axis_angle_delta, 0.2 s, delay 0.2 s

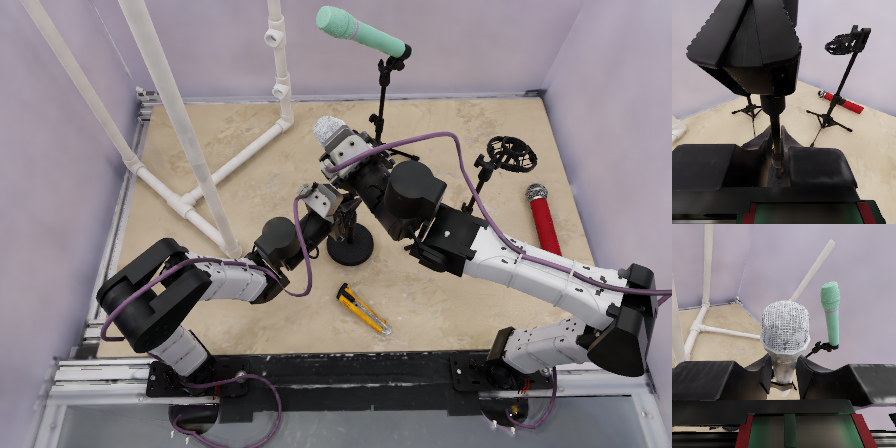R 299 9 376, 85 53 2, 45 -74 50, 34. L 306 -16 194, 70 -71 12, -71 -70 1, 10. Camera -176 29 964, 48 -1 -88, -2 -100 0

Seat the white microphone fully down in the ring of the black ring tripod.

right position: -1.9 2.2 5.5; rotation: 0.85 -0.47 0.22 0.9; gripper: 0.0
left position: -0.1 -0.1 -0.6; rotation: 0.49 -0.69 -0.53 0.9; gripper: 0.0
